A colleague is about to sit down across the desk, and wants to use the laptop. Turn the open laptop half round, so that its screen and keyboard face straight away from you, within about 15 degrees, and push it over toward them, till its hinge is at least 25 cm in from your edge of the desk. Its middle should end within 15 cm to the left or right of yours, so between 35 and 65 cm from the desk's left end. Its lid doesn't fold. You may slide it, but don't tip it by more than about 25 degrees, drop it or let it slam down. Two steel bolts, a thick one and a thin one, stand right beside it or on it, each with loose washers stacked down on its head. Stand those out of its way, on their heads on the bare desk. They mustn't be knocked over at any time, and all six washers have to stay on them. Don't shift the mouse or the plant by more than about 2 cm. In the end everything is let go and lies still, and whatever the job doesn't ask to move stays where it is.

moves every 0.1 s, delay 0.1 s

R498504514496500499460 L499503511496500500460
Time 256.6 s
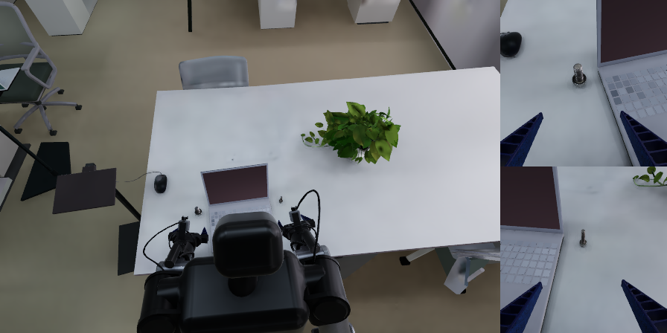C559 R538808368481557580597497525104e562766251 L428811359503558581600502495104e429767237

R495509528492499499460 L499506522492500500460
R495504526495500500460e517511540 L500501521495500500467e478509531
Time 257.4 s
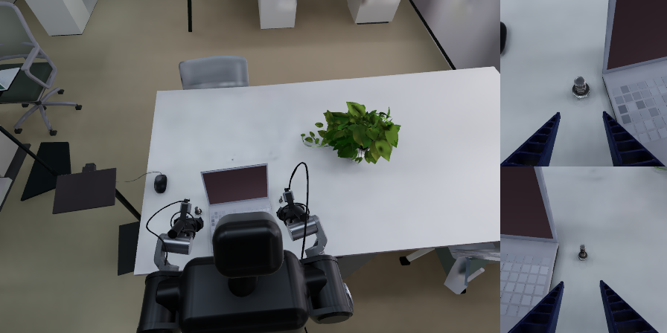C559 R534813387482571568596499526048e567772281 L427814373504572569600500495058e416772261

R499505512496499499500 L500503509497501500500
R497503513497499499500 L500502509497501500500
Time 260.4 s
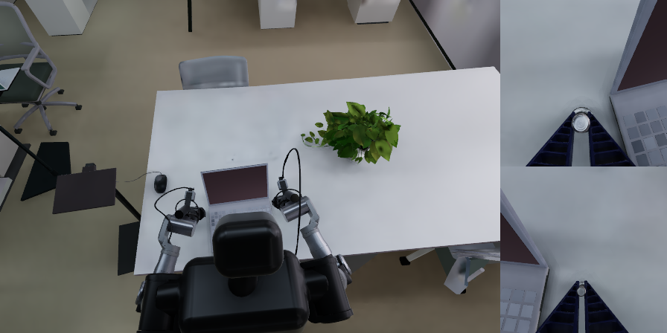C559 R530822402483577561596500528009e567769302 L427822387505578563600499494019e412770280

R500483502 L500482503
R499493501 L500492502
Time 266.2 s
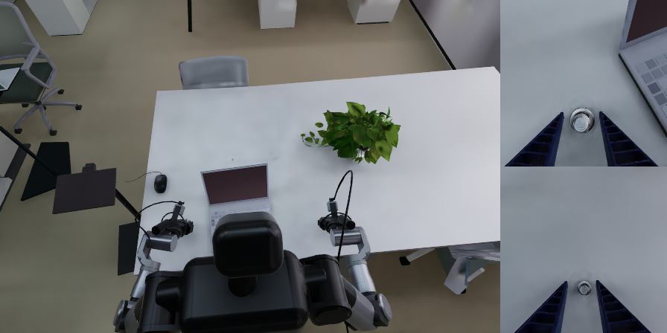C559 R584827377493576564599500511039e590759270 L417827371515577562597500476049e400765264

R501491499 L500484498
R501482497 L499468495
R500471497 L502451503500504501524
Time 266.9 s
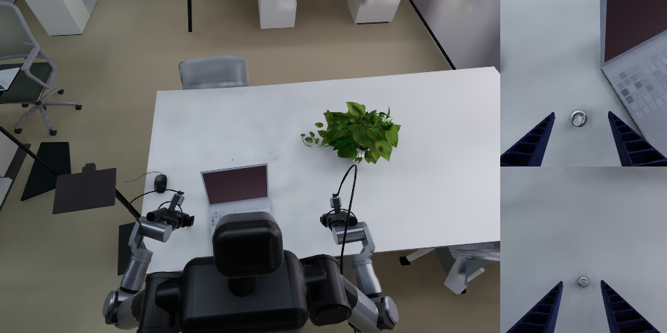C559 R584810376497577563600500505068e593756269 L422801374521580556593501463072e391757276

R489461514501508501505 L516445524500514504500
R487462514501508501500 L516447527499514505500
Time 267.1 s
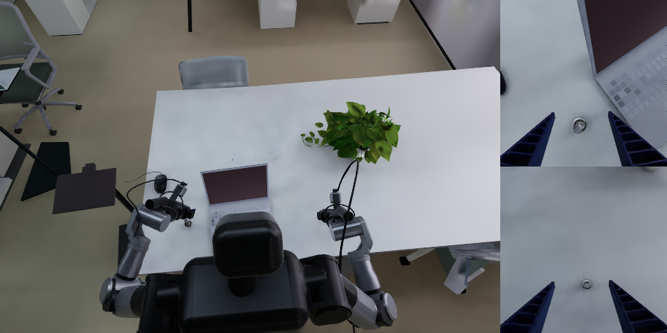C559 R582803377500578563600501499072e593757273 L425790379525581553588503453072e388753286

R489461514501509501500 L519449527499515505500
R488461514501508501500 L522453532499516504500
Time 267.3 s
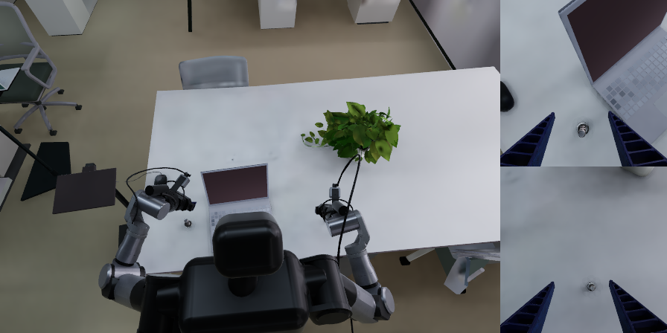C559 R580796380504578563600502491072e592758279 L429780384528583548582505444072e388747297

R488462514501508501500 L525459535498516505500
R488462514501508501500 L523471532497516505500
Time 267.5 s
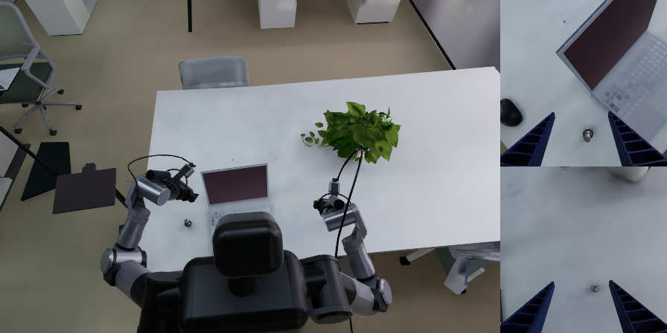C559 R578789382508578562599502485072e592758286 L434772391531585543575507434072e391740308

R488463513501508501500 L520482526497517504500e517465538
R492476509501505500500e510486525 L509493514498510503500e506476519
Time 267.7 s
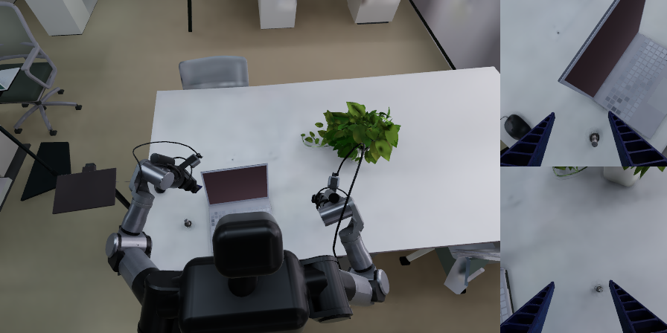C559 R576781384511578562598503478072e592756293 L439768396534587537565506424072e394734316

R492477509501504500500e513480525 L508494516499509504500
R492473508500506500500 L513496518498514504500
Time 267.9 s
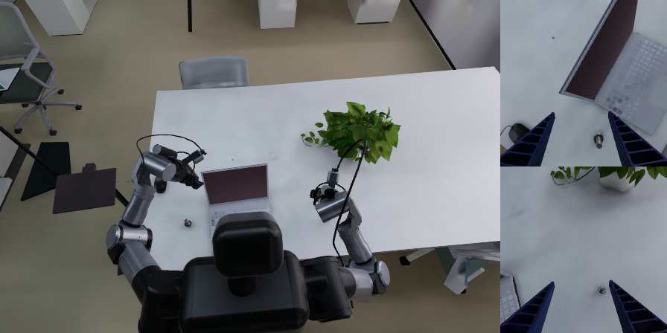C559 R575778385513578561597503475072e593753299 L439768398533588534560508420072e397729321

R492476509501505500500 L513495515498510502500
R493480508500504501500e507480523 L509498514498508502500
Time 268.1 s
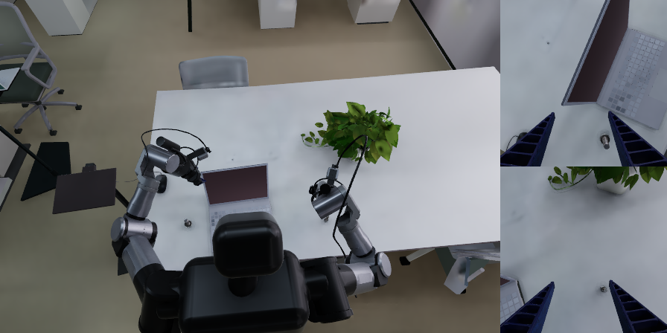C559 R573772387515577561596503471072e594750305 L442767402535589530553507415072e401726325

R494481506499505501500e513472521 L511501514498510503500e520479517
R496480507500504499500 L512499514498509503500e521477516
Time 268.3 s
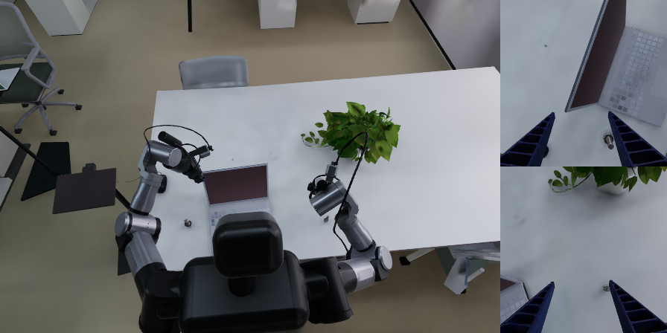C559 R572768388517578560594504467072e596746309 L445767404536590525545507411072e405723328

R495486505500502500500 L507499512499506503500
R497489504500502500500 L507500510499505501500
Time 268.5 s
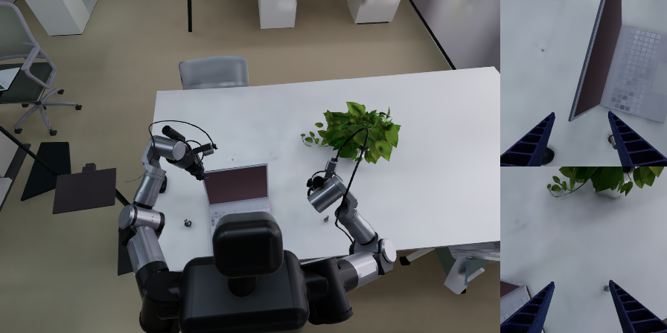C559 R571766389518578560594504466072e597741312 L446767407535591522541507409072e408719331

R498491503500502500500e509479508 L505501508499504501500
R498492503500502500500e508480506 L504500507499503501500
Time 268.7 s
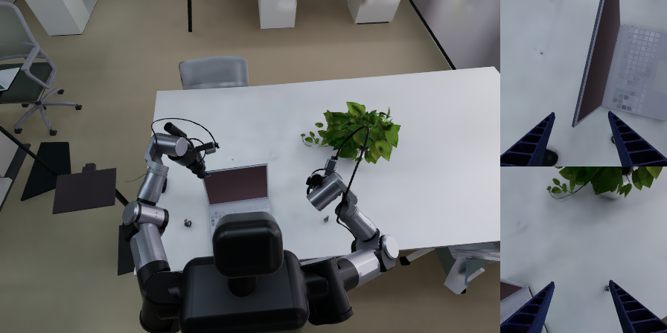C559 R570764389519578559593504464072e599737314 L447768408535591520537506407072e412717333

R498493503 L504500506500503501500
R498494502500501500500 L504500506500503501500
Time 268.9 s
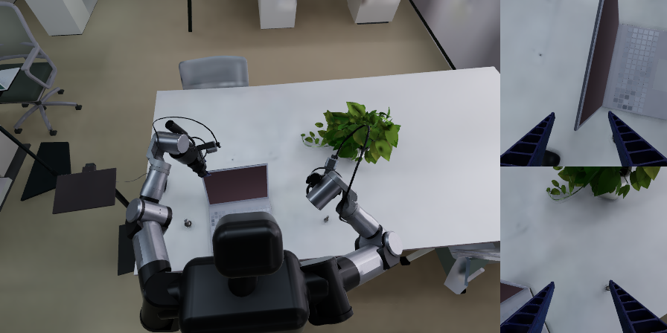C559 R570762390520578559593504463072e600735315 L448768409535592519535506407072e415715334

R498495502e506482504 L504500506500503501500
R498494502500502500500e508477504 L504499506500503501500
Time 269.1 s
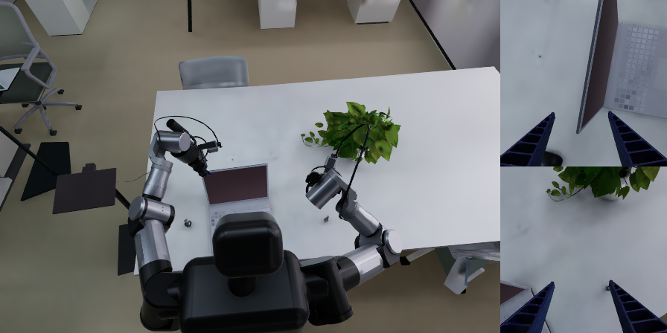C559 R569762390520579559593505463072e600732316 L449769410535592518533506406072e417714336

R500495502 L502499505
R499498501 L501499503
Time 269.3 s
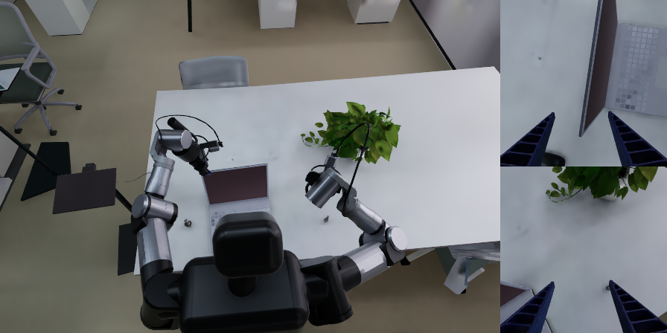C559 R569760390521578559592504461072e601729317 L449769411535592517531506405072e419712336

Re503494499
Re503494499 Le499494500
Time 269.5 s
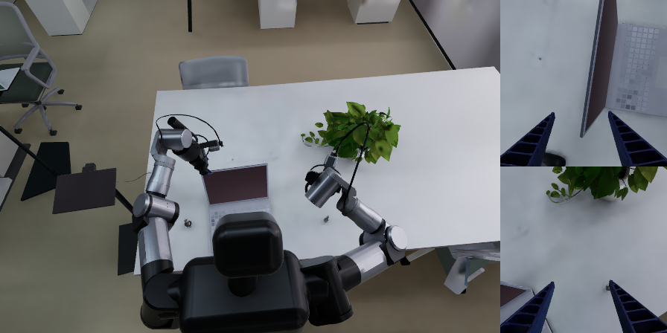C559 R569761390521578558592504461072e602728317 L449769411535592517531506405072e420712337

Le499494500
L496498501
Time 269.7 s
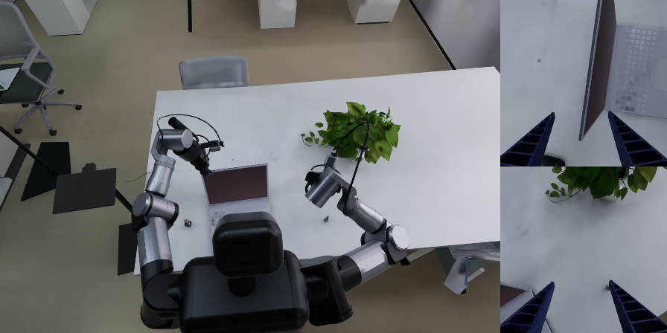C559 R569760390521578558592504461072e602727317 L449769411535592517531506405072e420711336

L500499500
hold
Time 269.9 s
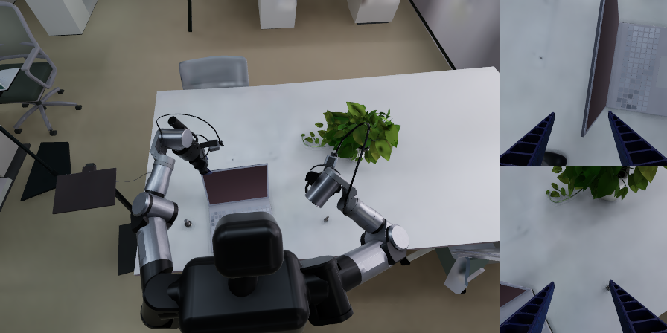C559 R569760390521578559592504461072e602727317 L449768412534592518531507405072e420711336

hold
hold
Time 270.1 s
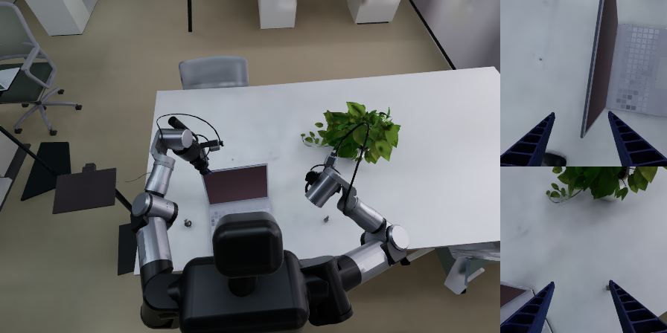C559 R569760390521578559592504461072e602727317 L450768411535592518531506405072e419711336

hold
hold
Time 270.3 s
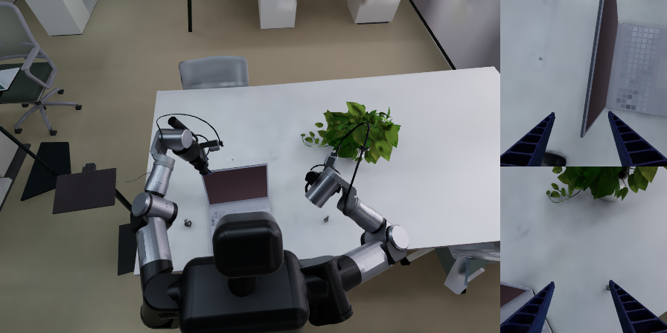C559 R569760390521578559592504461072e602727317 L449769411535592517531506405072e419711336

hold
R486500506500505501500 L500511499499500500490
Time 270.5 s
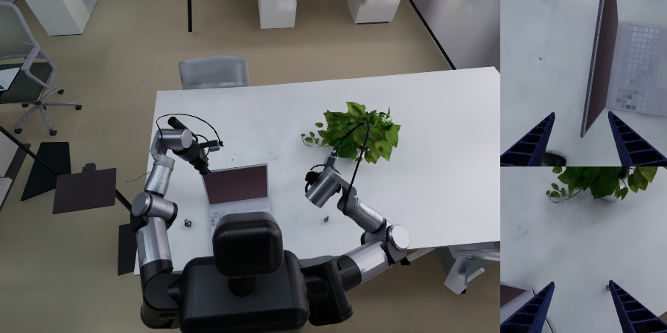C559 R569760390521578559592504461072e601727318 L449769411535592517531506405072e419711336

R472500511500510501500 L501522497499500500490
R475500509500506501500e488479527 L501520496499500500494
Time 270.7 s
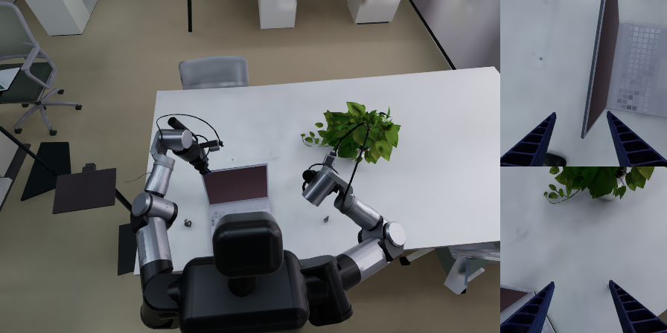C559 R564761392524579557589506454072e599725322 L449772411535592517532506405064e419713336

R479499509499506500500 L501518496
R474500512499510500500 L501519498
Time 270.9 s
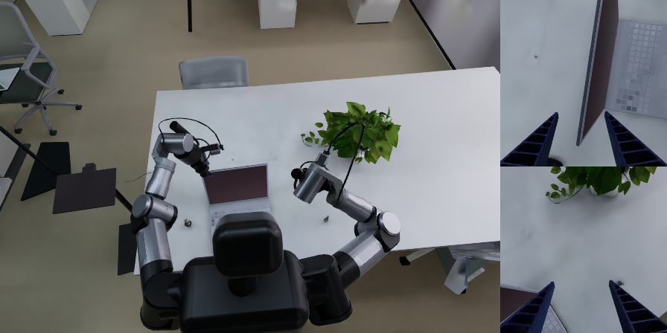C559 R561760393527579555586506450072e594721329 L450775411535592517531506405063e418715336

R470500512499509501500e475475531 L499521497
R472499512499509500500 L500519497499501500460
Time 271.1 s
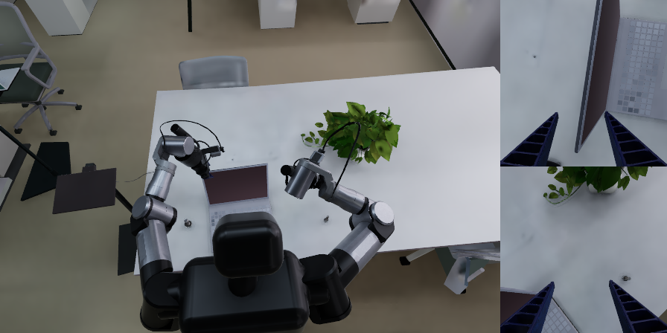C559 R554761395530580552582506444072e589717334 L449779410535592517532506405063e418717335

R469499513500511500500 L502519497499501500460
R471500511500509500500 L501518497499500500460
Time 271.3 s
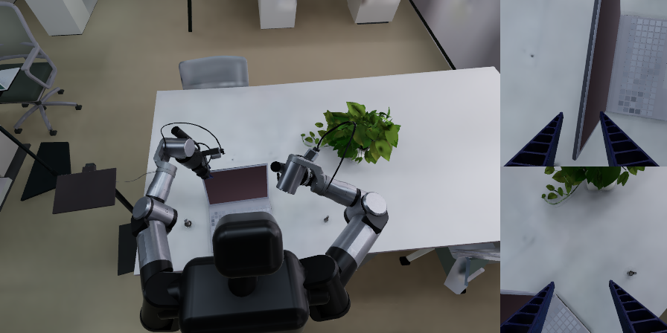C559 R547761398533580550577507437072e583713339 L450783410535592517531505405031e418719335

R473499512499509500500 L500510498500500500470
R470500513499511501500 L500505499500500500480
